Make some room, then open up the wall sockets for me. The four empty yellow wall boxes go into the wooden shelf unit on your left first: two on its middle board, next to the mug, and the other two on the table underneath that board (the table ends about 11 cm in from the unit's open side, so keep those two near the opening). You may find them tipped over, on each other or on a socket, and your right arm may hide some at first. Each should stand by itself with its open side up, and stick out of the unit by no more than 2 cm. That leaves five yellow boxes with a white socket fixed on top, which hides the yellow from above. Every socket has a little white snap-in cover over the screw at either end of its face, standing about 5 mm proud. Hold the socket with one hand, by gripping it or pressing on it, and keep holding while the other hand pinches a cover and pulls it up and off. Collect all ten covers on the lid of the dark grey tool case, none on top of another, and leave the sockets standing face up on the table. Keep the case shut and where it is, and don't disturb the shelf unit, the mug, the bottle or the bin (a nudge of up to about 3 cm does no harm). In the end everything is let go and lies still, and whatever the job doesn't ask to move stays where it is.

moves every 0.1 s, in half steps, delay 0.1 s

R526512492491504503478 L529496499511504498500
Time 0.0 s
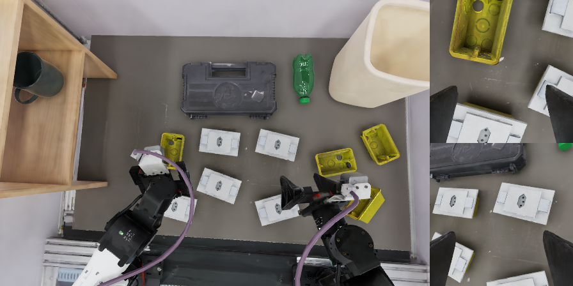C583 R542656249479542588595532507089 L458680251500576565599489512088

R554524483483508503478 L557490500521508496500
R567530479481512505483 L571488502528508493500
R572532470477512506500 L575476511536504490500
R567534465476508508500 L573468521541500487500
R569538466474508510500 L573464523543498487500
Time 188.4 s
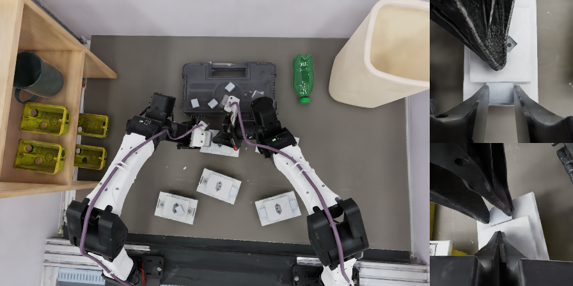C583 R486698275406534503523555580000 L482699275580559491488501401026

R521594471474510475500 L517438509511502486490
R521594471474510475500 L511456504510502490490
R521594471474510475500 L504486499
R521594471474510475500 L500512500
R521596471474510475500 L498524502
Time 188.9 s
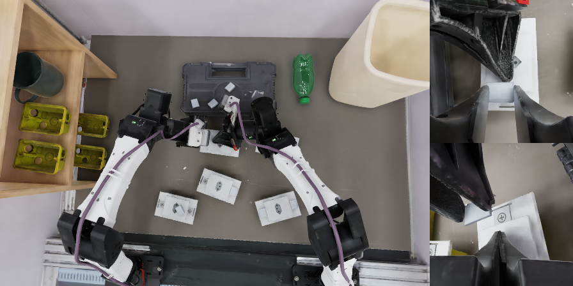C583 R486698275406534503523555580000 L485687276585553493488507401026

R521594471474510475500 L498524502
R521594471474510477500 L498524500
R521594471474510477500 L496524499
R521594471474510475500 L496524497495500505490
R521594471474510475500 L494524497495500505490
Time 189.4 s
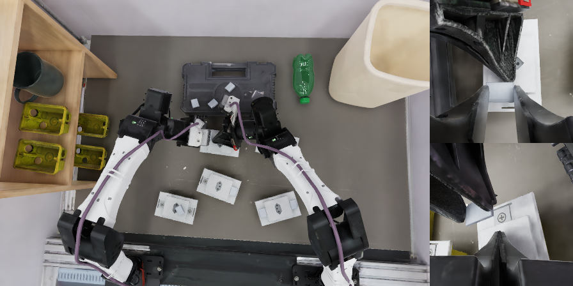C583 R486698275406534503523555580000 L485687277585553494487508401026

R521594471474510475500 L494524497495500505490
R521596471474510475500 L494520497495500505490
R521594471474510477500 L494512497
R521594471474510475500 L496506497
R521594471474510475500 L496502497
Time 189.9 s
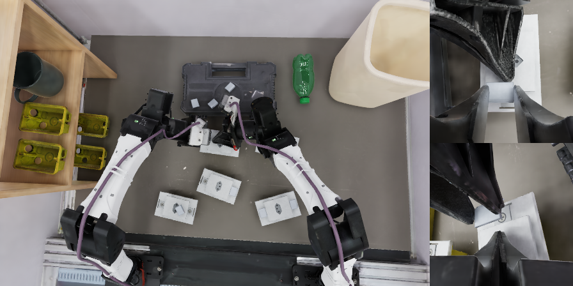C583 R486698275406534503523555580000 L485690277584554493488506401026

R521594471474510475500
R521594471474510477500
R521594471474510477500
R521594471474510475500
R521594471474510475500
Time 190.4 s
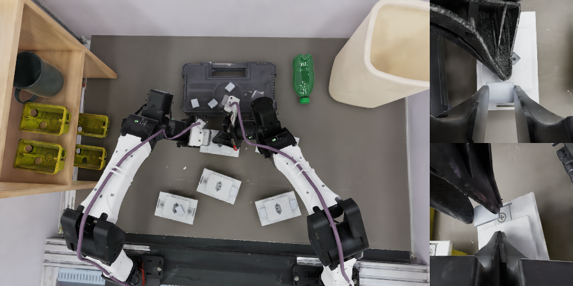C583 R486698275406534503523555580000 L484691276583555492487505401026

R521594471474510475500 L502496502
R516564477479508480500 L502496502
R514534480484506485500 L502496502
R513524482486506487500 L502496502
R511494486491504492500 L494484521502488502490
R506466491496502497500 L486470542501478508490
R505454493500500498500 L485464550501474508490
R505444495502502498540 L491464576503468509490
R504432499504502501540 L494478590501462508490
R504430503506502501540 L495490586499464506490
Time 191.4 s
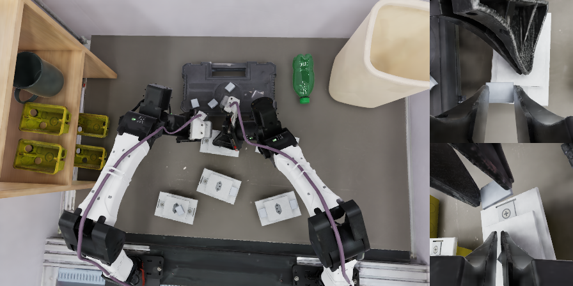C583 R486697274406535502523557579022 L484687282581558500496505400026

R513432484512502492513 L497498595499460506490
R522422465521502485509 L499496599499456504490
R523420463525502486500 L500488591502460502490
R525436441529502483500 L502484590504462499490
R527472426528502479500 L503482586505462497490
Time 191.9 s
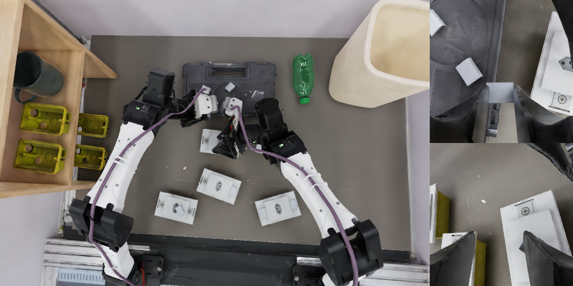C583 R489684270408538506525547584050 L484689297577562515518502402026

R532508410525502474500 L505480588505462495490
R534516411527502472500 L506480592505460493490
R535508417533504473500 L506480592506460491490
R536502423537504474500 L506480590508460491490
R535502427539504476500 L505486586508460489490
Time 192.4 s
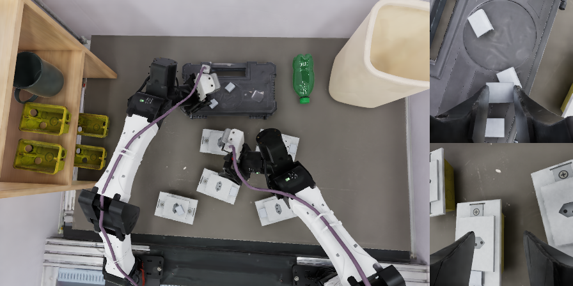C583 R494687253414550509530535589050 L485689309573562528535501406026

R532502437540504479500 L504490580508460487490
R530506446538504480500 L503490574510462488490
R525506464531506483500 L505484566512468488490
R519512483527506486500 L505486552512476490490
R515520497524506490500 L505492540512482490490
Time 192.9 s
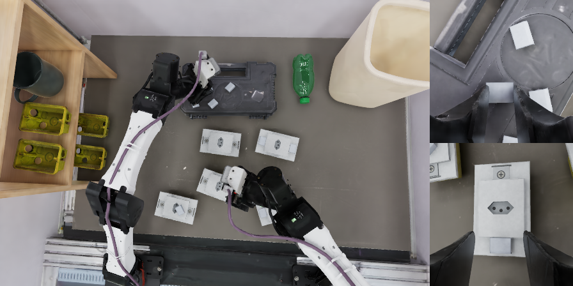C583 R499689238421558517531516594050 L485692318569560541552499415026

R513526498520506491500 L505496531512486492490
R509522497518506493500 L504504525509488494490
R504510501517504497500 L502500521507488493490
R503502505516504499500 L504494521509490494490
R503502505516504499500 L503496519509490494490
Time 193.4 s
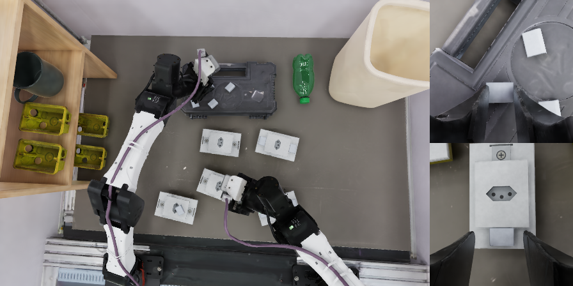C583 R501696235425562521533508594050 L485694321567558546557499418026

R504502503516504499500 L503494519509490495490
R502504500514502499500 L503492517509492495490
R502498502514502500500 L501490514507492495490
R501492506512504502500 L502490513507494497490
R501490506510504502500 L500490510507494497514
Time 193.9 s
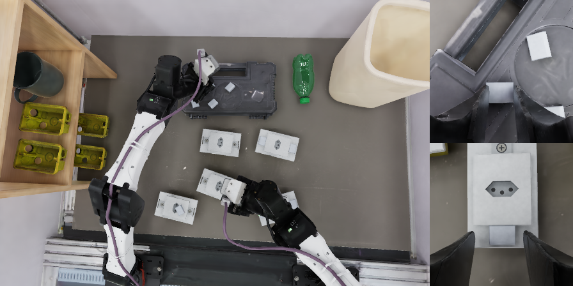C583 R501698235426563523533505594050 L486695322567556548559499419026

R501488504510504502500 L500490510507494497510
R501488504510502502500 L500490510507494497509
R501488504508502503500 L500484510507496497500
R501490504508502503500 L501482508505496497500
R499494504 L499482504
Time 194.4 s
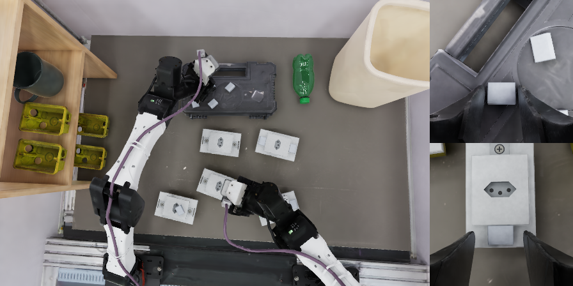C583 R501697235425562525533502594050 L486696322567556550560499420035

L499484504
L500484502
L500484500
L500484500
L500486500
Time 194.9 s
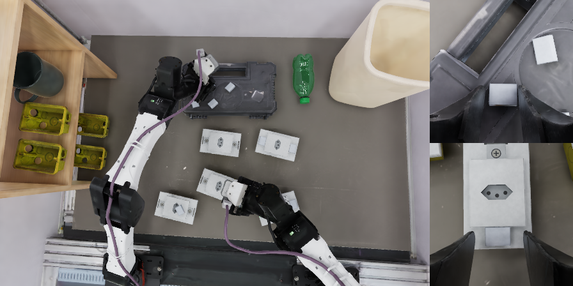C583 R501696236425560527534500594050 L486696323566555551561499421035

L500486500
L500486500
L500490500
L500494500
hold
hold
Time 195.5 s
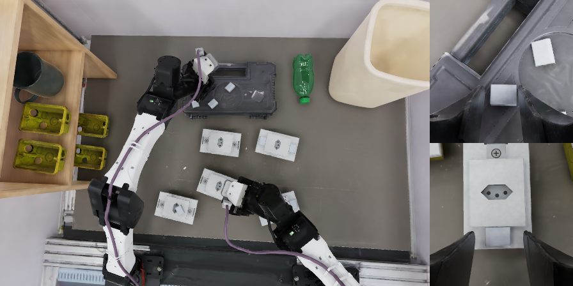C583 R501696236425560527534500594050 L486694323567554551561500421035

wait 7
R498502498 L500478498
R494504497498496500500 L500452498498502500500
R494504497 L503438472491506494465
R496504499 L507424448488510490465
R496504499 L509440428482514487477
R496504499 L512460409478516486500
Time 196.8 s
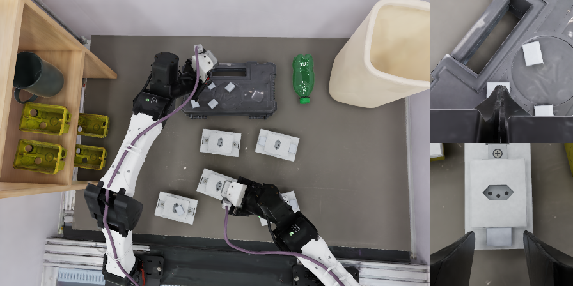C583 R501696236425560527534500594050 L486686320568554549560497420000

R496504499 L514484399475516483500
R496504499 L517508391470516485500
R496504499 L517514391471516483500
L522508396475516481500
L524502399479516480500
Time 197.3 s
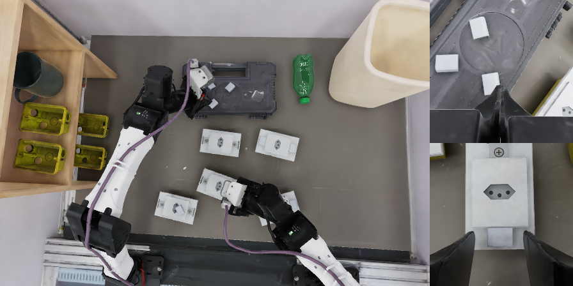C583 R501697235425561526533501594050 L486684302575556536553481418000

R498496502 L525494403481516478500
R497494504 L527492403481516478500
R499494504 L525492405481516478500
R499494504 L525496403481518478500
R499494504 L524498401480518478500
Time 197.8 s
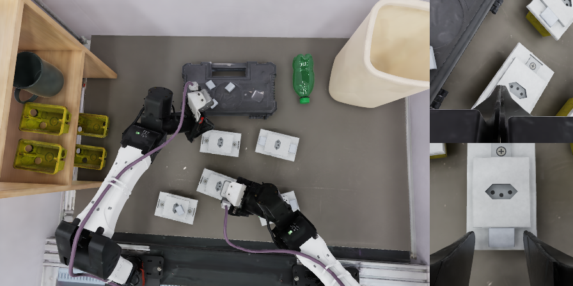C583 R501698235425561525532501595050 L489685284582553523545466418000

R499496504 L523498403480518478500
R500502502 L522498400478516478500
R502508500 L522498398478516478500
R502512500 L522500398477516480500
R502518500 L522498400477518480500
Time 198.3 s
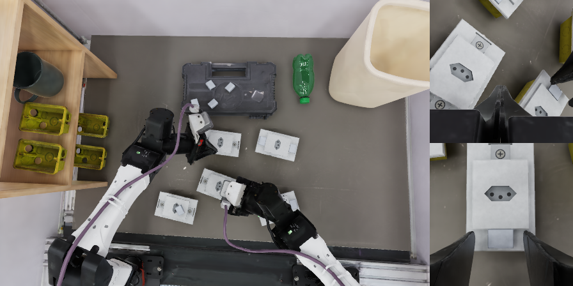C583 R501697235425561525532501595050 L491686265588547510535452420000

R502522500 L522498400478518478500
R502522500 L518500400478518478500
R502524500 L520510400475516479500
R502528498 L523518405475516479500
R505528497 L523518419479516480500
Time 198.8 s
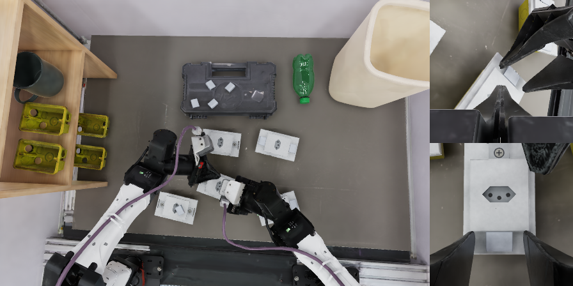C583 R500699236425561525532501595050 L494687245592539497523438425000

R507532495 L522530445483512483500
R507532495 L524536470488510486500
R507530493 L521538485494508489500
R510530490 L518546489493506493500
R520534481493502493500 L510544488491506496500
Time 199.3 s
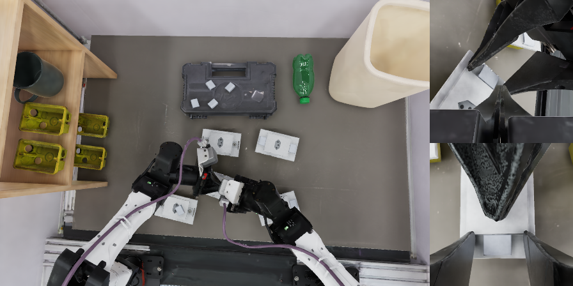C583 R499700237423559526532500595050 L497691239594533492516434427000

R529538475488504488500 L506534487491504496500
R529538475488504486500 L496542487487500504500
R529538477488504488500 L489558484483496513500
R529538477488504488500 L483574483478494520500
R529538477488504488500 L478588484477490528500
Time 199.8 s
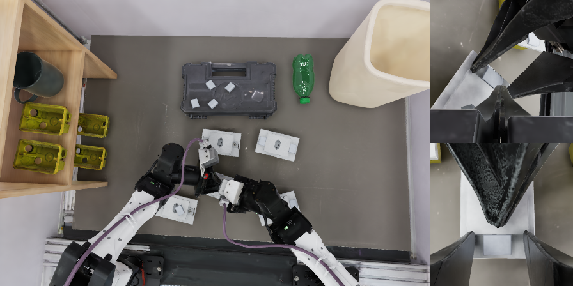C583 R499700237423559526532500595050 L498693239594532492517434427000

R529538477488504488460 L471606479474486534500
R529538477488504488460 L464618473473486538500
R529538477490504486460 L470598474476490530500
R526536478490504488475 L470596474476490530500
R524534478490504488475 L470596472476490530500
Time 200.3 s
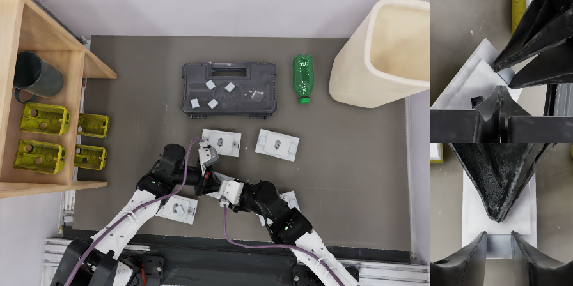C583 R499700236423558525531500595026 L497698239593537494523432430000

R524534480490504488475 L470596474476490530500
R524534480490504488490 L470596474476490530500
R524534480490504488490 L470596474476490530500
R516512489493504493490 L470596474476490530500
R509492495499502496490 L470596474476490530500
R509490495 L468596474476490530500
R502474500502502500490 L468596474476490530500
R497464506505502505490 L468596476476490530500
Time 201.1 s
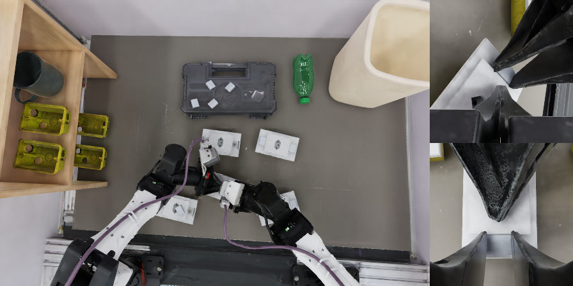C583 R499700236423559525531500595026 L497698239592538493523432430000

R492458511507502505490 L468596476476490530500
R489450514511502508490 L468596476476490530500
R485444518512500510490 L468596476478490531500
R482438521514500513490 L468596476479490529500
R478434522516500515490 L468596476479490529500
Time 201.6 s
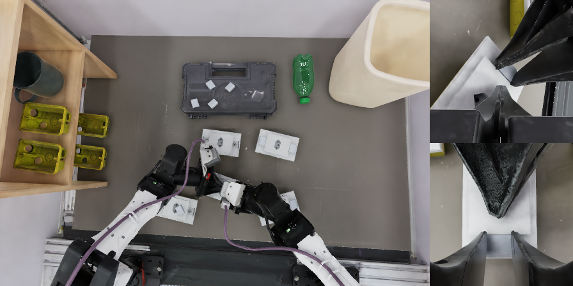C583 R500700235424560525531501595026 L497698238592538493523432431000

R475428526515500517490 L465596478479490529500
R473422528517500517490 L465594478478490531500
R472418530519500520490 L465596478478490531500
R472418530519500520490 L465596478478490531500
R470418529519500520490 L467594478479490529500
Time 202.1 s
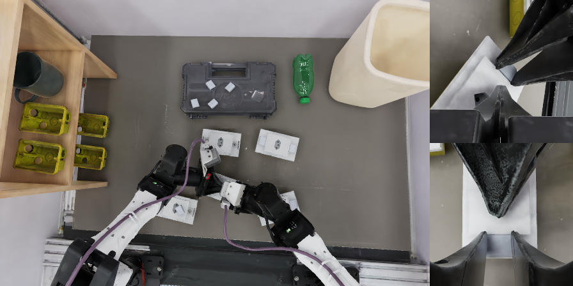C583 R501700235424561524531501595026 L497698238592537493522432431000

R470418529519500520490 L467594478479490529500
R470418529519500520490 L467594478478490531500
R470418529519500520490 L465596478478490531500
R470418529519500520490 L465596478478490531500
R470422529519500520490 L467594478478490531500
R475444524516498515490 L467594478478490531500
R488488508505498507490 L467594478479490529500
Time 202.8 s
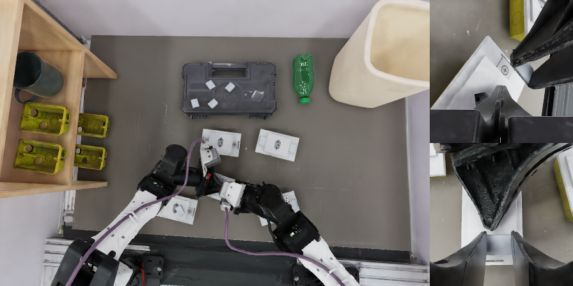C583 R498689239421553529532495595026 L497698238592537493522432431000

R496518497 L467594480479490529500
R499524494 L467594478479490529500
R501526494494498497490 L465596478478490531500
R503526492495500495490 L465594478478490531500
R505520493 L465596478478490531500
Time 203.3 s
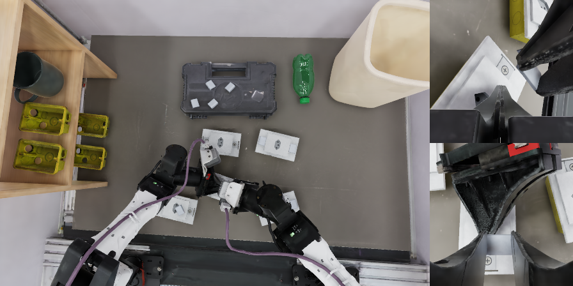C583 R496688240419550530531494595026 L497698238592537493522432431000

R505514495 L465594478478490531500
R505512495 L467594478479490529500
R505510495 L467594478479490529500
R505508497 L467594480479490529500
R502504498 L465596478478490531500
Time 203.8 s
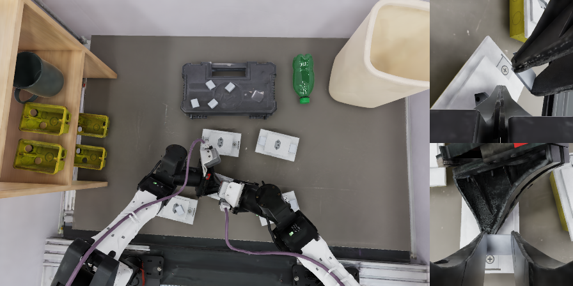C583 R497689239419551529531495595026 L497698238592537493522432431000

L465596478478490531500
L465594478478490531500
L465594478478490531500
R522480524498512498490 L473558483484492522500
R539458543496524497490 L480520486489496514500
R549456570494532497490 L484494489494498509500
R548448594496538497490 L489470494497498504500
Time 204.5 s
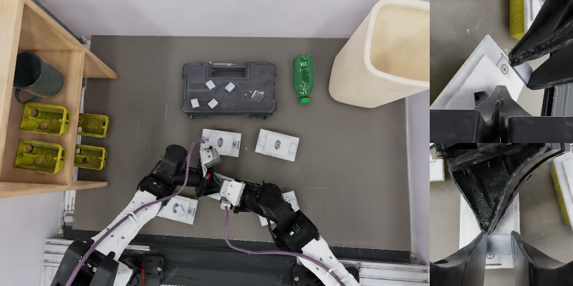C583 R499690240422554530535497594026 L497698238592539493524431431000

R540452596500536500490 L496454499503502496500
R536472594496534497490 L499454504503502494540
R537492592492534497490 L497460506501502496540
R537498590491532496490 L497468506498502500540
R538490596494534497490 L510466500505504507512
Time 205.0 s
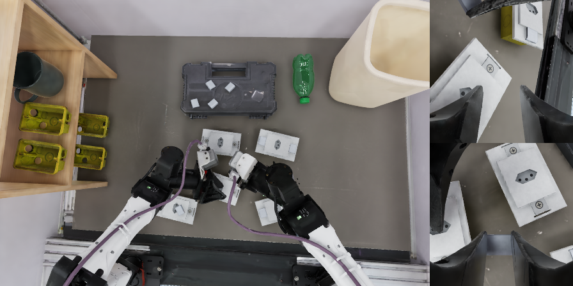C583 R506686258431556546555499584026 L496690237592539495524433430042

R539484598496534497490 L525462496514504513509
R536482596496532497490 L534464494522506516500
R540486596496534497490 L547472486527506521500
R542488597494534497490 L551484485528502523500
R540488593494534497490 L551494489526500525500
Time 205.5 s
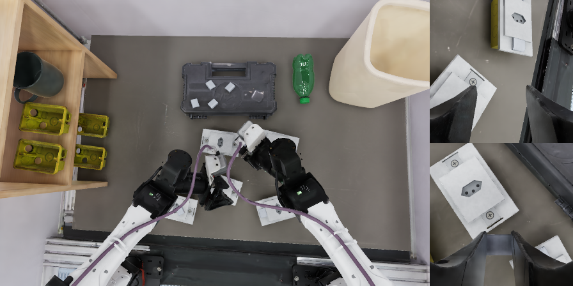C583 R510686273440558555568500574026 L502683235590544496525442422050

R542488595494534497490 L553500487530498524500
R544486595494536497490 L556502492533498522500
R543486591494534497490 L554504491533496520500
R547490592495536495490 L557508490537496519500
R549494592495536495490 L556514492540496517500
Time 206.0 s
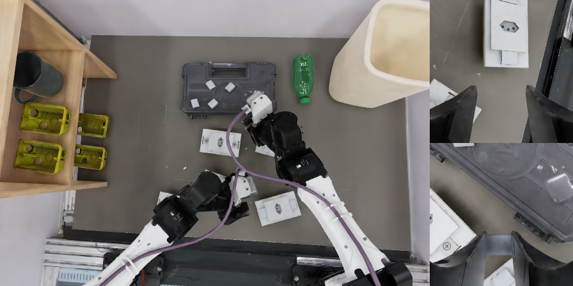C583 R515686290452561563580501560026 L514682228584555500527459413050

R547498588493536495490 L554518495540496515500
R546510581493534495490 L555522498543496512500
R545518569492532497490 L554526506541494509500
R541522556494530497490 L550530507539494509500
R535516543496524497490 L539534511531494508500
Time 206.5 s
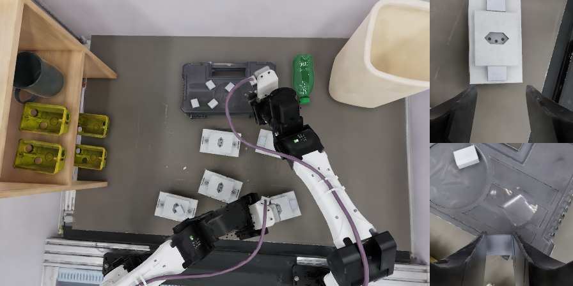C583 R520690304465564568589501545026 L523684220579560510527480406050

R529508532498520498490 L525544517525494507500
R522498522500514498490 L515548519521494506500
R521494520502512498490 L510554514517494507500
R517494519504510499490 L506558509515496509500
R517496519504510499490 L507554505513498508500
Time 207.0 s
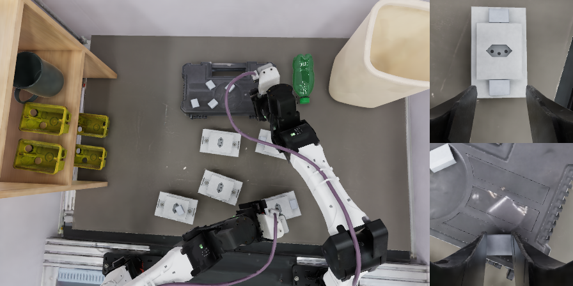C583 R522695307471567568593501538026 L527687220578559519529492405050

R515498519504508499490 L507552505511498506500
R515500519504508501490 L505552507511498506500
R513500519504508501490 L505552507511498506500
R513496519504506501490 L503546507509498506500
R513494519506506499490 L503540507505498505500
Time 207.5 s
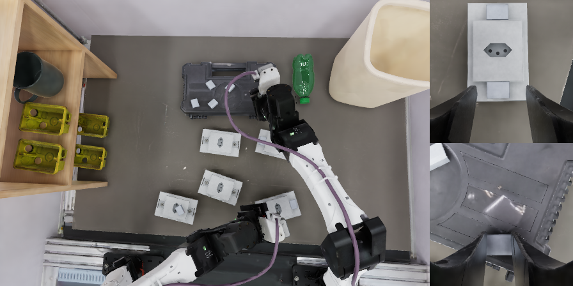C583 R523696307473568568593501536026 L528691219578559522529497404050

R513490519506506499514 L503534509505498505500
R513490517506506499510 L501532508503498507500
R511492516504504501510 L501534506503500507500
R511492516504504501500 L501536506503500507500
R510492514 L499532504501500506500
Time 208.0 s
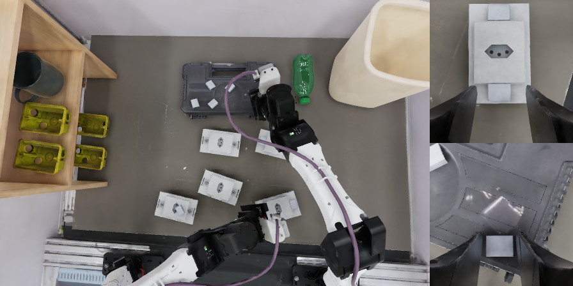C583 R523696307473567569594501535036 L528692220578559523529499404050

R510490514 L500520502
R506486511 L500506502
R502486511
R499488506
R497492504
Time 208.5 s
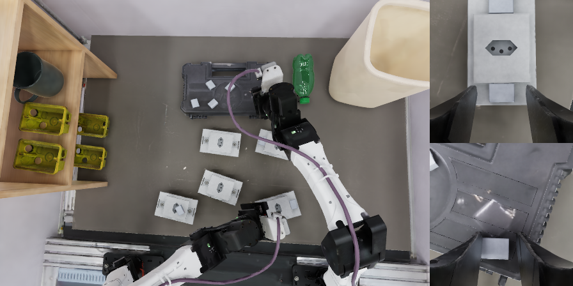C583 R525696309475567570594501534036 L528696220576560523529500404050

hold
hold
hold
R498474498 L498502498
R499448496500496502500
R500438467497488508464
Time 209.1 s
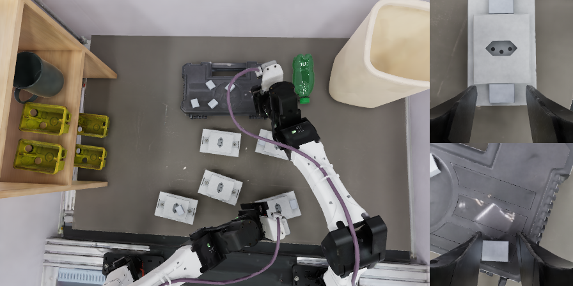C583 R524694310474566571594501534036 L528696220576560523529500404050

R506440434494480513464
R508446410489474516476
R509452392490470521500
R502460387494468521500
R499484378492464521500
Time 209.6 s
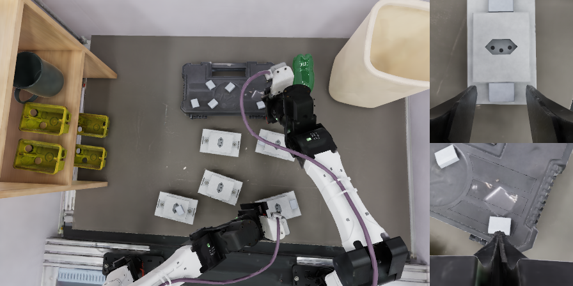C583 R527686302465565567592509539000 L528696220576560523529500404050

R491490411495470517500
R488486419499470518500
R491484415502468521500
R495490391500466522500
R495482416503470519500
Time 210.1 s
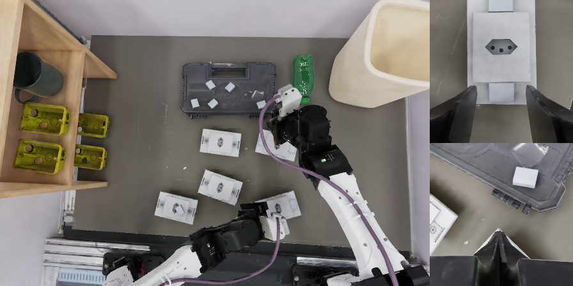C583 R528687285450565558585521549000 L528696220576560523529500404050

R492476419505470519500
R491480415504468521500
R495494389500464522500
R494492410499470518500
R491488411500470520500
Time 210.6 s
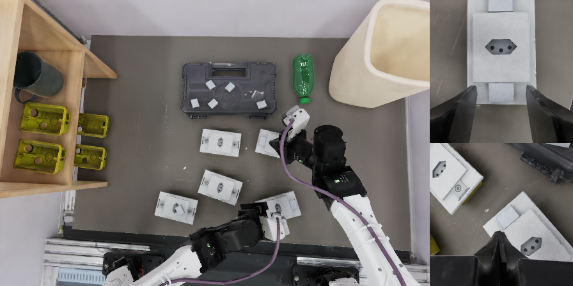C583 R530687271438560550576530558000 L528696220576560523529500404050

R490488405500468522500
R496498384498464524500
R496494406498470520500
R492492405500468520500 L500504500
R492496397498466522500 L500508500
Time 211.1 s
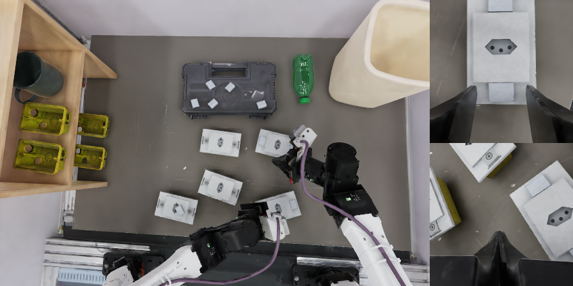C583 R531686259427553542565537566000 L528696220576560523529500404050

R496504375496464524500 L500512500
R494500397497470520500 L502510500
R492498395494468521500 L502514502
R494500387492466523500 L504518503
R499510368488464524500 L502524500
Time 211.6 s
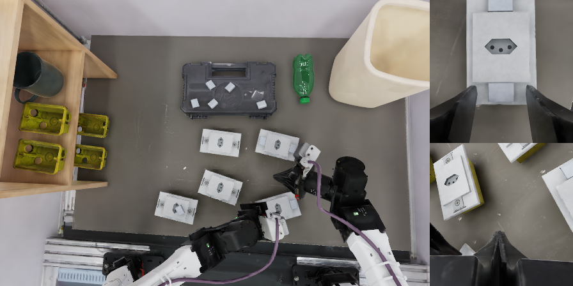C583 R531685247417545534553541574000 L528696220577560524529500404050

R498508386488470520500 L500524500
R492512385488468524500 L500524500
R489520380487466526500 L500524500
R489526376485466526500 L502524502
R484536396488470524500 L500530500
